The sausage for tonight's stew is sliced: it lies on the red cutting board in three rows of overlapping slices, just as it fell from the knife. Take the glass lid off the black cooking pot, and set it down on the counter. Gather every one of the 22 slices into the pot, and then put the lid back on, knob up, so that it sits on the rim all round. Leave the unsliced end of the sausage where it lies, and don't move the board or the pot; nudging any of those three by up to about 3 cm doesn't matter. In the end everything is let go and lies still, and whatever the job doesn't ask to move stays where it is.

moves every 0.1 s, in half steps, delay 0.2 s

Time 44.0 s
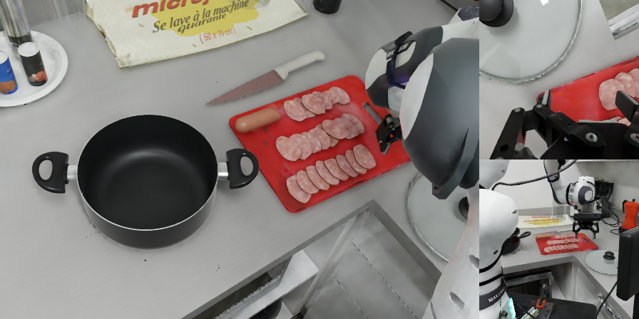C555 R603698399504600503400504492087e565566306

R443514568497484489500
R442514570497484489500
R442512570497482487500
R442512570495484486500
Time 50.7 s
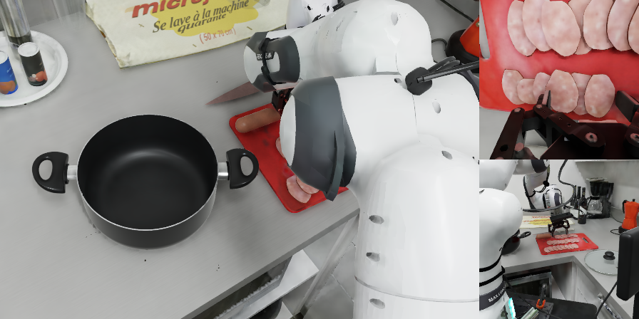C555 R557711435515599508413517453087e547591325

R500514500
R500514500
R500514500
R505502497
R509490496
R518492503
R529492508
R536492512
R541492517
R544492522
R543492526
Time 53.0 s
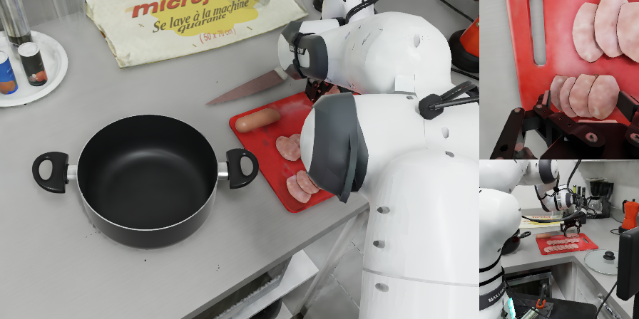C555 R577711444518598510413521455087e555602328

R511496511494496507500
R511498511496496507500
R508498508496496507500
R507500506496496509500
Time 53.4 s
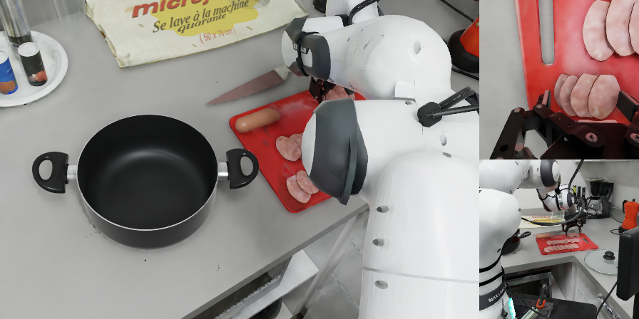C555 R579711446519598510413521455087e556604329

R501500502494496509500
R500500500494496509500
R499500498494496509500
R497500497496496509500
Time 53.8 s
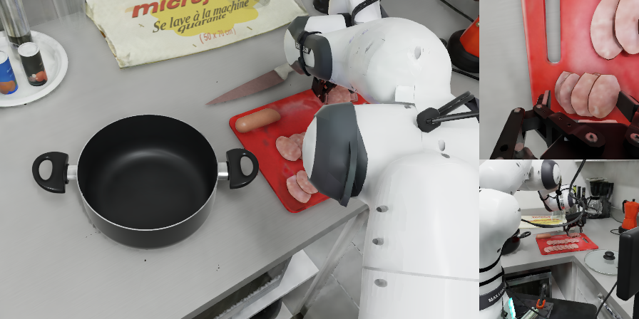C555 R581711447519598510413521455087e556606329

R497500497496498509500
R495500495496498509500
R497500495496498507500
R497498495497498505500
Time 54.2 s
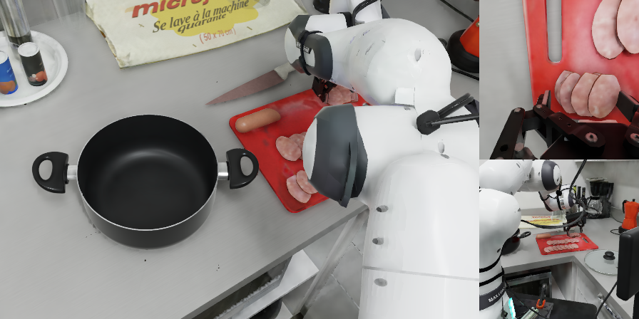C555 R581711448518598509413520455087e557607329

R497496497
R497496497
R496496499
R496496501
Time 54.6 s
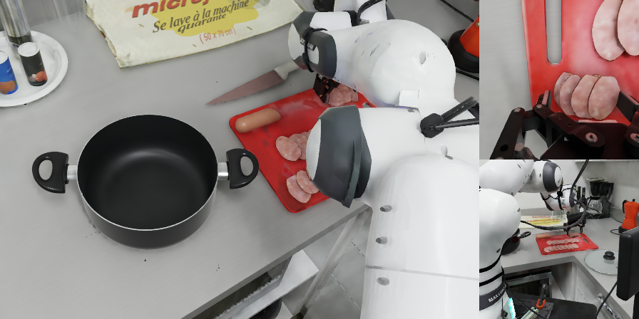C555 R581711447515599508413517454087e558608329

R496496501
R495500505500500508500
R496506509502500515500
R499508512503498521500
R505508514504498524500
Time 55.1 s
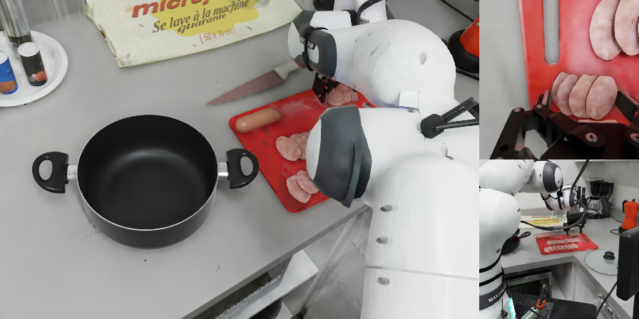C555 R580711447514599507413516453087e558608329

R505508512505500526500
R503508511505500526500
R504506509504500518500
R502504507504500509500
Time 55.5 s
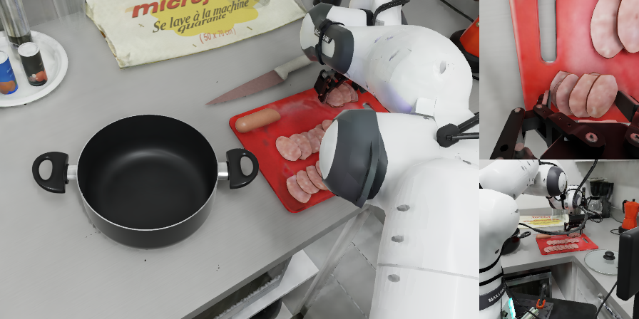C555 R579713448500600508412504453087e562611329

R500500506
R498500506
R498494506502500501492
R501490504502500499492
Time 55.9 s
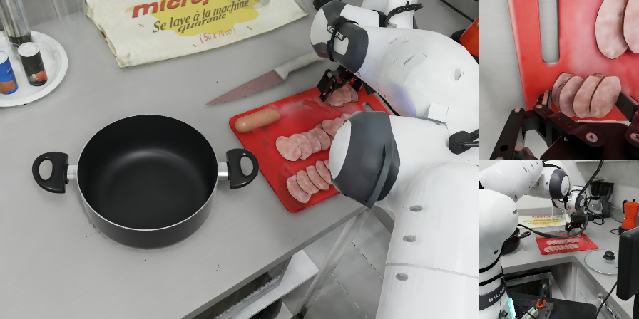C555 R579713448494599509412499453087e565612329

R501488502501500498485
R502490501500500500489
R502488501501500498481
R502486501501500498481
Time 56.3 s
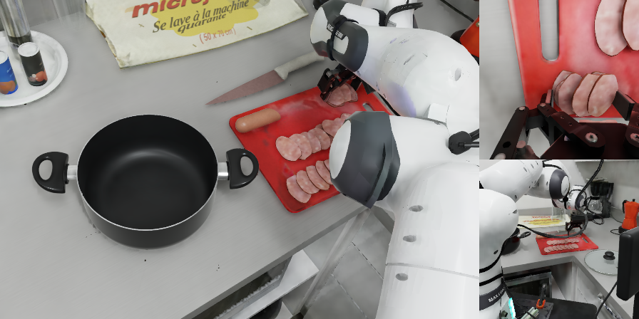C555 R579712449494599510412499453081e565612329

R502486501501500498472
R504484499501500498472
R504484499501500498464
R504484499501500498463
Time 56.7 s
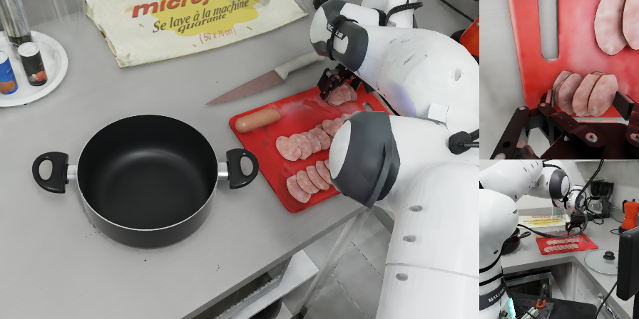C555 R579712449494599510412499453081e565612329

R504484499501500498464
R504486499
R502486499
R503490497
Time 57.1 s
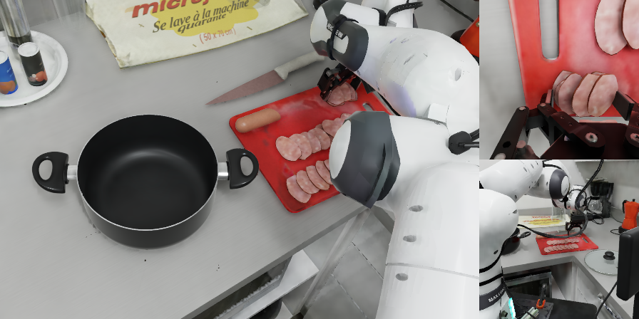C555 R579712449494599510412499453081e565612329

R503494495
R502498492
R502502492
R502502492
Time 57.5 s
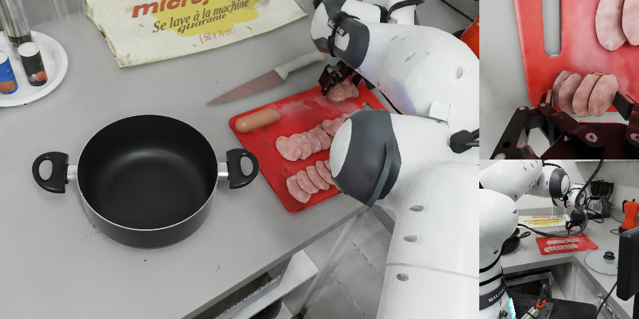C555 R579710450494599511412500453081e565611329

R503502495
hold
hold
hold
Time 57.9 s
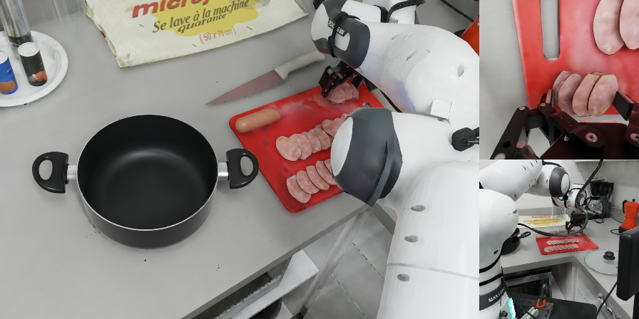C555 R579710448494599510412500453081e565610328

hold
R499500504
R499502504
R499502504
R499494504
R499488504
R501490504
R501492502
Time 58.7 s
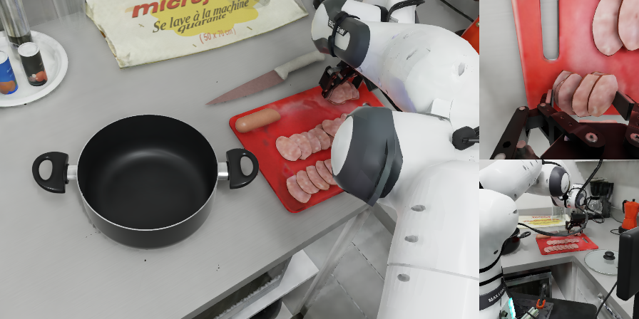C555 R579710448494599510412500453081e565610328

hold
hold
hold
hold
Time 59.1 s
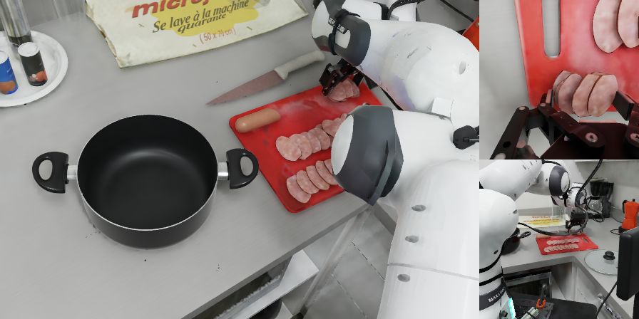C555 R579709449494599511412500453081e565609328

R497462497
R495422497
R472412480498502499490
R450416462496504501490
R435436448494506500490
R423454438494510500490
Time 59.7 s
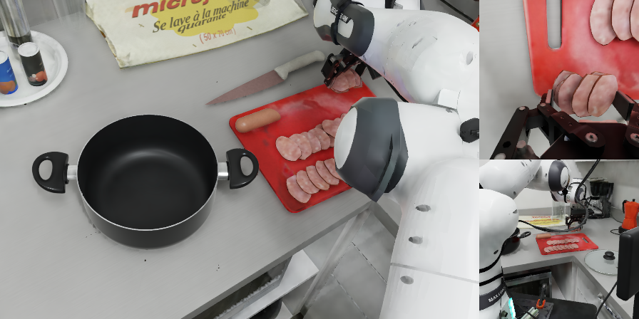C555 R579702450495599512412501452081e565605328

R420466435496510501490
R422474436498512499490
R422474434498512499490
R422472436498512499490
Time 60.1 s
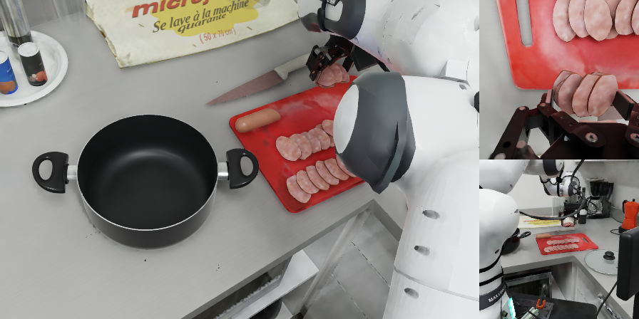C555 R567693443495599510411500454080e560590323

R423470438499510498490
R424468443501510498490
R424468445501510498490
R425468447501510498490
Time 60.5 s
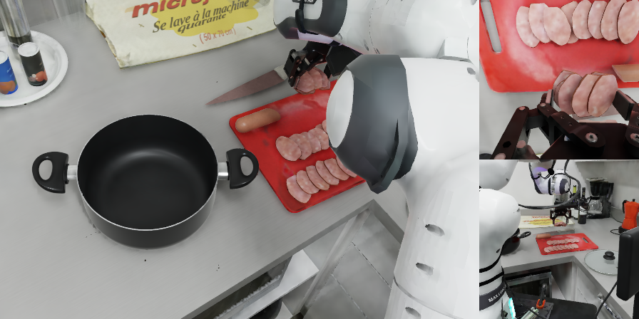C555 R555690435495600508410499457080e555580319

R425468447501510498490
R424466449501510498490
R423466453503510497490
R423468453503510497490
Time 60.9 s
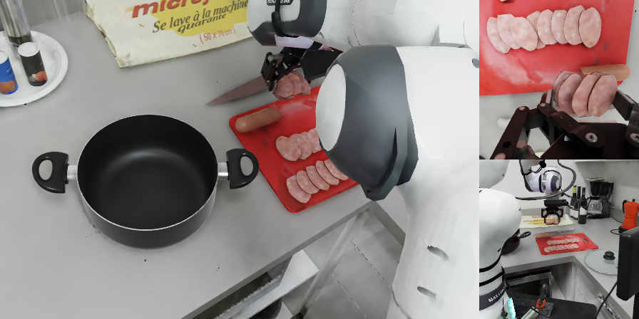C555 R545687427495600507408498460080e551573314

R423468455503510497490
R425470455503510497490
R424472457503510497490
R424474457503508497490
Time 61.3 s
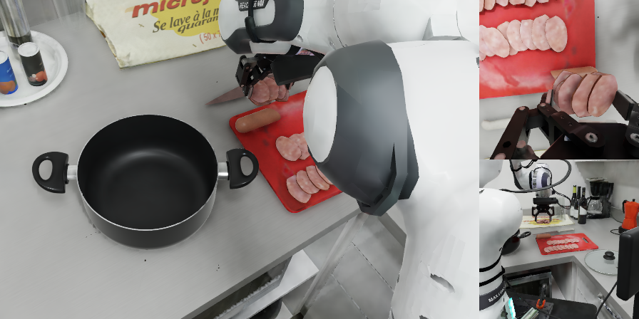C555 R532683419495600506407498463080e546566308

R424478459503508497490
R421482461503508497490
R419484462503508497490
R418486464503506497490
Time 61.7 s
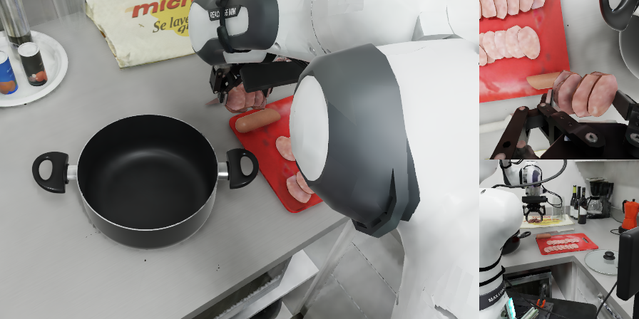C555 R519680410496600505406498467080e542561303

R417488464503506497490
R415488463503506497490
R414488465505506497490
R414486465504508499490
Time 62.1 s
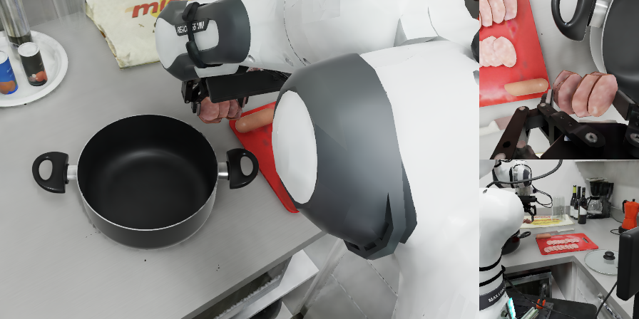C555 R508680402497600504405499469080e538559299

R412486464504508499490
R414486465504506499490
R414492467504506499490
R412496466502508499490
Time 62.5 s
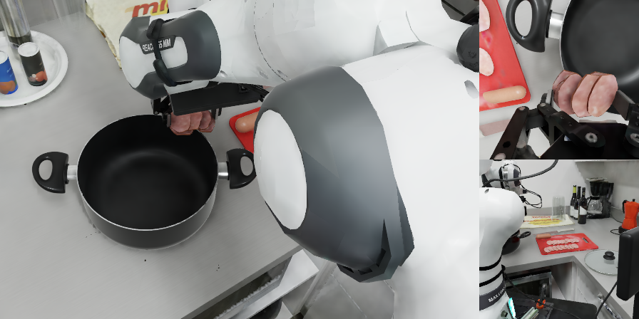C555 R497680395498600503404499472080e535557296

R413500469502508499490
R429526479504506499490
R445552490504504499490
R459570499
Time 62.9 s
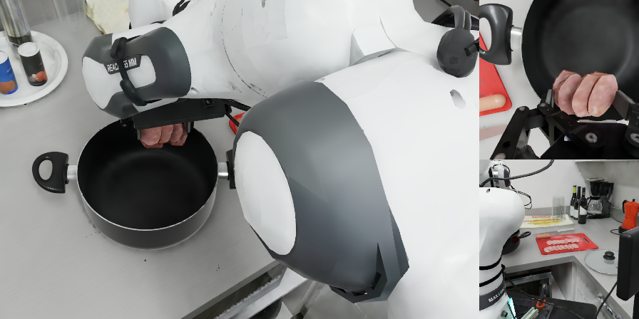C555 R484680387498600502403499475080e532556293

R470588511
R476594521
R479590525
R480570528
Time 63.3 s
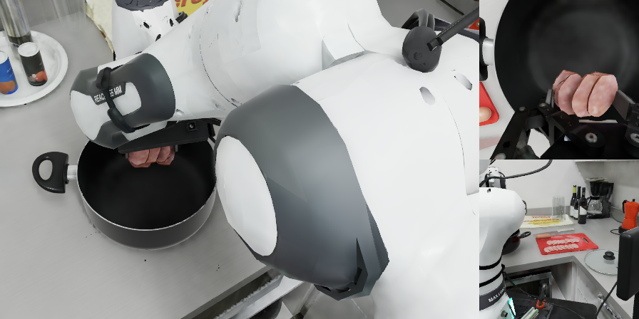C555 R480690383499600502403499475080e529558295

R480558530
R480546530
R477540531
R477536531
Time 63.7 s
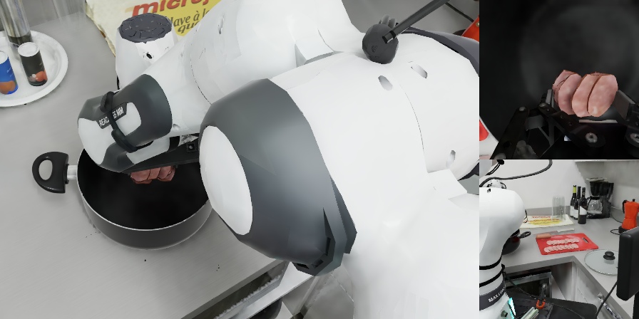C555 R480701382499600502403499475080e527563300

R477532531
R477530533
R477526533
R477526533
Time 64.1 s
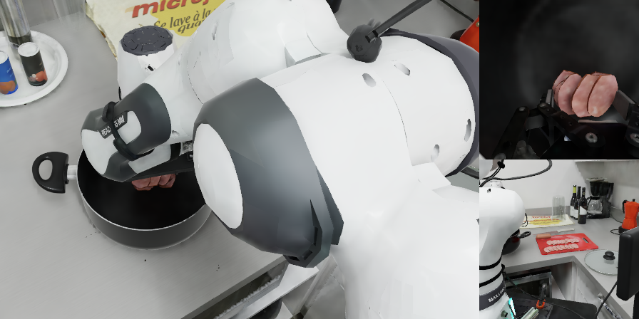C555 R480706382499600502403499475080e526565302

R477526533
R477522533
R477516533
R477512533
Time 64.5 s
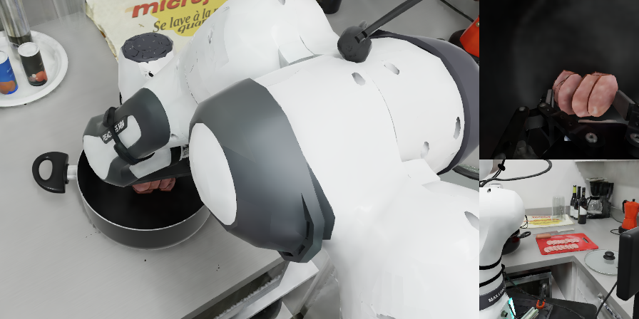C555 R481708382499600502403499475080e525567304

R477508533504502499514
R477506531504502499507
R478506527504500499507
R484504521
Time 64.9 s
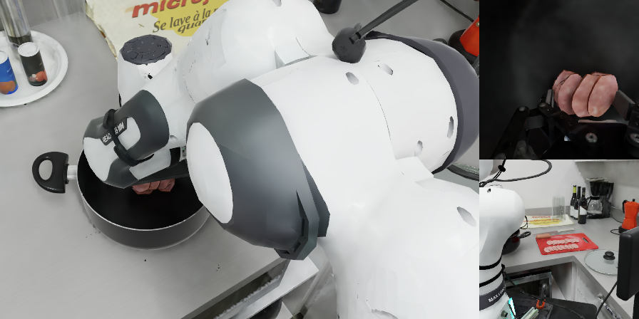C555 R480710383499600503403500476083e525568305

R492502514
R498500506
hold
R503496497
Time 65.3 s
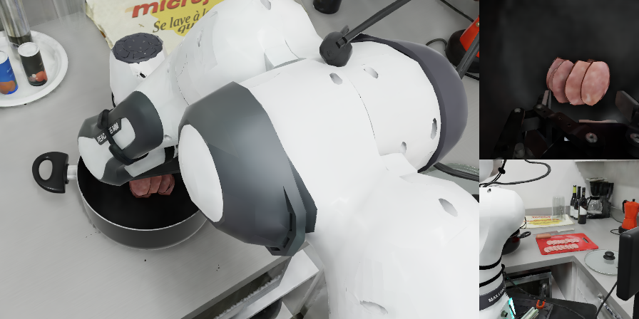C555 R477711386499600505403500476087e523570306

R503496495
R503496495
R503496495
R503496495
R503496495
R503496495
R503496495
R503496495
R503496495
R503496495
R501496496
R501498496
hold
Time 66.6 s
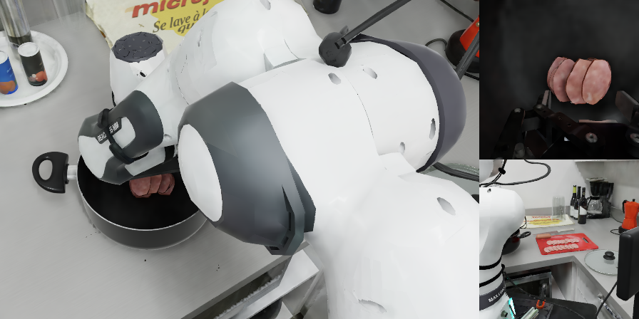C555 R477711386499600504403500476087e523570306

hold
hold
hold
hold
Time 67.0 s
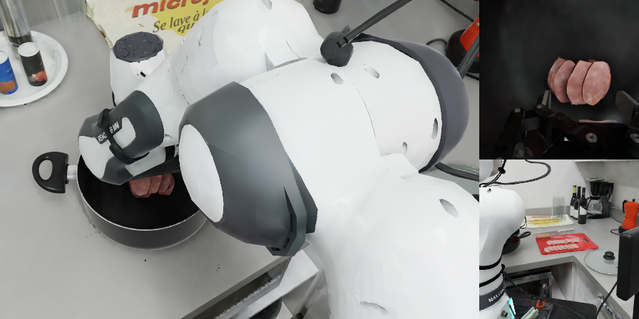C555 R478710386499600504403500476087e524570306

hold
R499466502
R499432502
R500388500
R499356498
R503352495
R508358492
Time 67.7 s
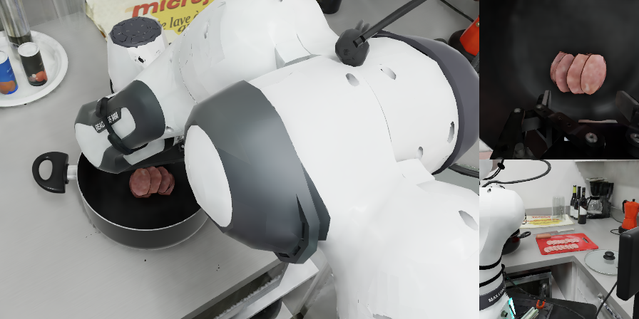C555 R478701387500600505403501476087e525566302

R535398499498496501500
R559432505496492499500
R569462512496490499500
R578488518497488497500
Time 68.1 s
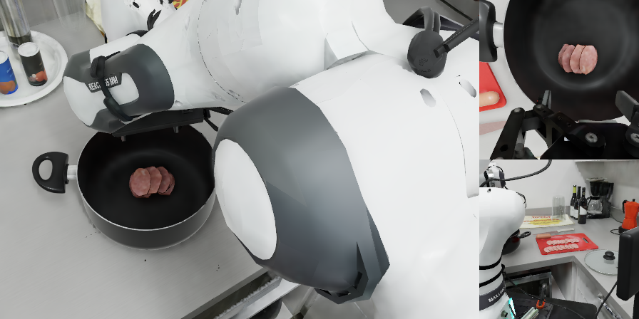C555 R481680388502600506403504475087e530557294

R583500524499486498500
R584506526499484496500
R587506529500484494500
R587504531500484494500
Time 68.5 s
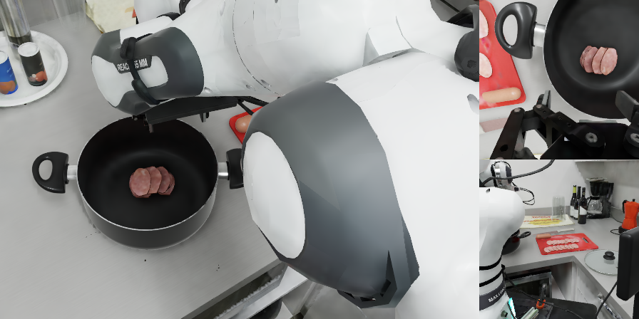C555 R493677390504600505404506471087e534555292

R585504531502484494500
R585504531502484492500
R587504531502482492500
R584504533502482492500
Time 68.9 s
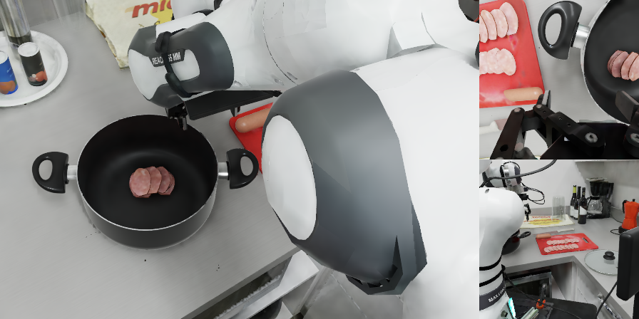C555 R507678394508600505407510466087e537555293

R584508535502482494500
R585514537502482492500
R581520538502482492500
R576536541503484497500
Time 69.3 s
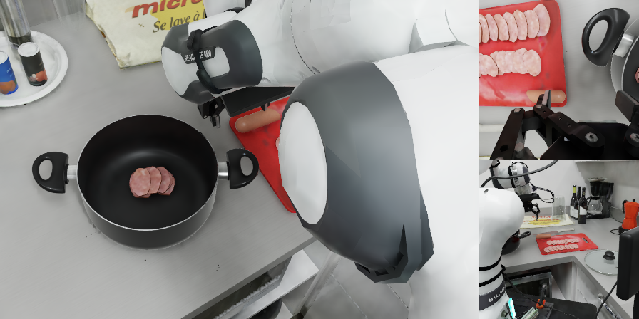C555 R521678398513599505410514459087e539555294

R571550544504488499500
R569560545504492501500
R567572545503494503500
R561578545503494503500
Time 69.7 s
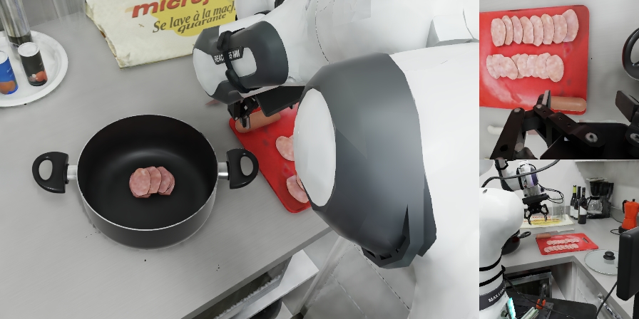C555 R533680400516599506412517455087e542556295

R552576547503494503500
R536562545505494503500
R526554544506494502500
R518548542506494502500
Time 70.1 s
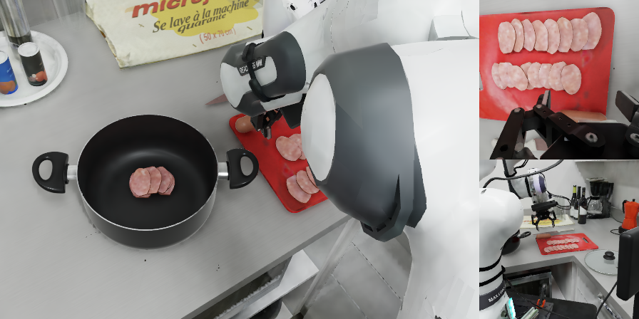C555 R544690402516599505412517455087e544560301

R515544539506494502500
R513540538504494501500
R513536537504496501500
R513534537506496502500
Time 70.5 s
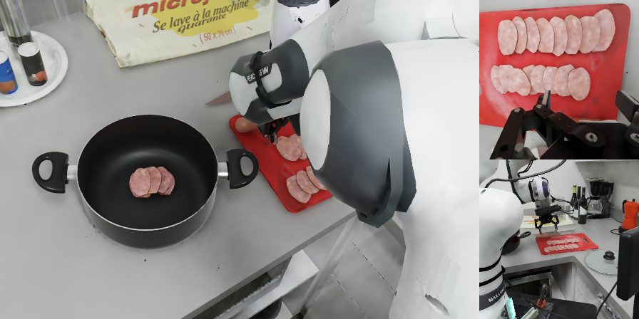C555 R547695404516599506413517455087e545562304

R511532536506496502500
R512532534506494502500
R512530534504494501500
R508526533504494501500
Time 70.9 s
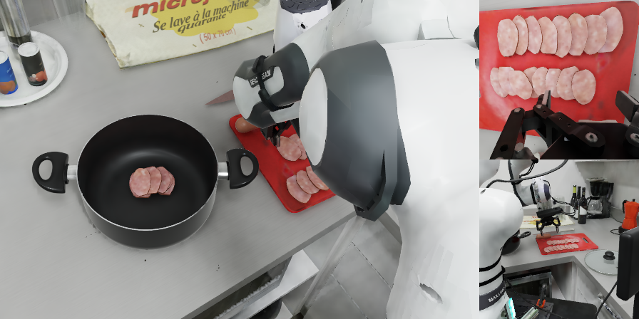C555 R550698405516599505412517455087e545564306

R506522533506494502500
R502518532506496502500
R501516529506496502500
R501516529506496502500
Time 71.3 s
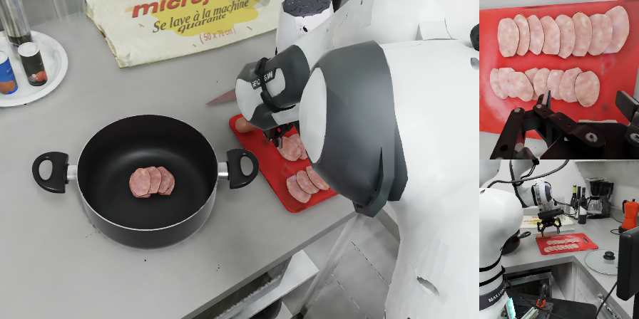C555 R551700405516599505413517454087e546565307

R501516529506496502500
R502514523
R502512517
R502506509
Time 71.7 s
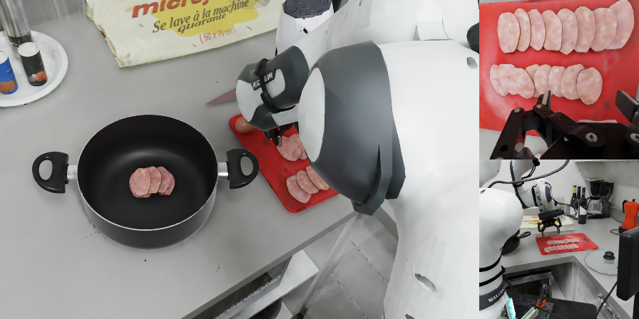C555 R551700407516599507413517454087e546566308

R499500504
hold
R499496498
R499496496
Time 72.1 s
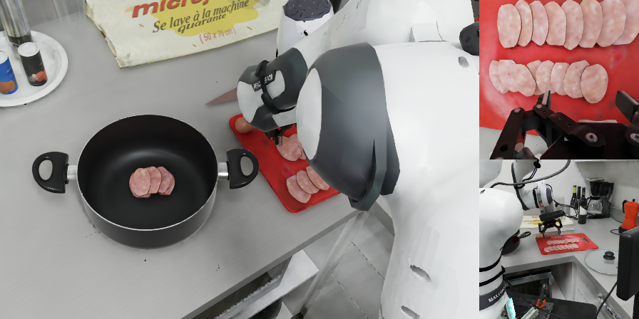C555 R551702409515598508413518453087e546568310

R497498495
R497498495
R497498495
R497498495
R497498495
R497498495
R498514491
R499526489498498501500
R499530487
R500536492
R499536496
